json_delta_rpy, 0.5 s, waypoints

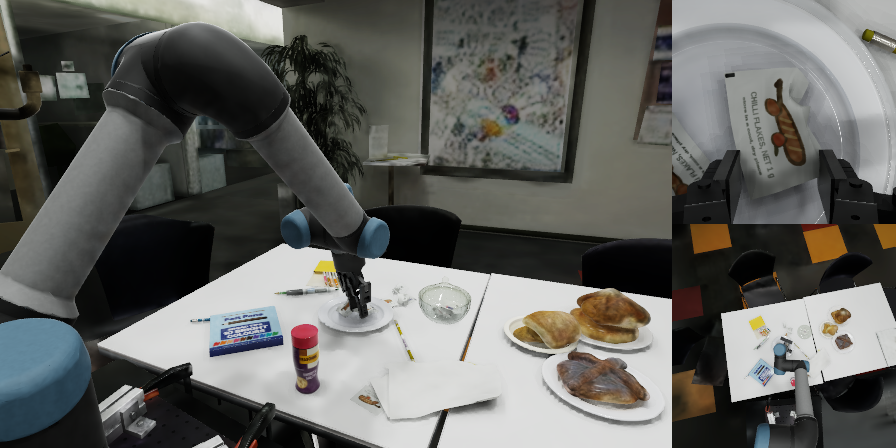R 669 28 37, 8 -14 -99, -49 -87 8, 37. Camera -107 -450 517, 79 55 -28, 56 -83 -3

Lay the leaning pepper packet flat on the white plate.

{"arm": {"position": {"x": -1.7, "y": 1.6, "z": -10.0}, "rotation": {"roll": 0.0, "pitch": 0.1, "yaw": 0.0}, "grip": 0.61}}
